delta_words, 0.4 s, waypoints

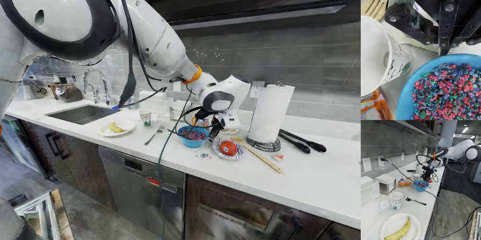R 167 355 555, -13 94 32, -59 18 -79, 0. Camera 402, 0 40 92, 100 -1 0

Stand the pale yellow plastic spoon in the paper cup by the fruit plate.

R left 2 down 20 away 5 tipnear 1 cw 1
